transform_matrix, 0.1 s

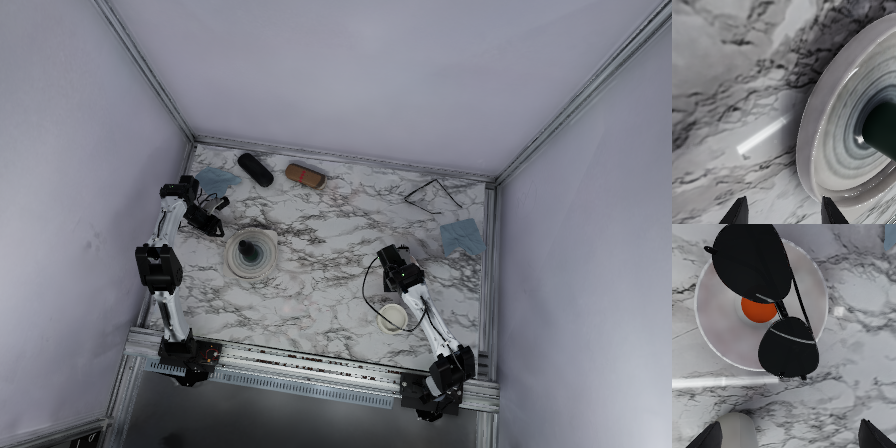R 306 -259 148, 18 -22 -96, 10 -97 24, 75. L 396 387 59, -17 -42 -89, -33 -83 46, 41. Camera 64 -65 1439, 29 4 -96, 15 -99 1
right matrix: 0.978 0.099 0.183 0.306 0.138 -0.966 -0.217 -0.259 0.155 0.237 -0.959 0.148; gripper: 0.075
left matrix: 0.930 -0.326 -0.172 0.396 -0.369 -0.827 -0.424 0.387 -0.003 0.458 -0.889 0.059; gripper: 0.041

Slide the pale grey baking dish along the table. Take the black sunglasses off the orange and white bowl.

right gripper: 0.074
left matrix: 0.926 -0.321 -0.198 0.390 -0.377 -0.804 -0.460 0.378 -0.012 0.501 -0.866 0.067; gripper: 0.040
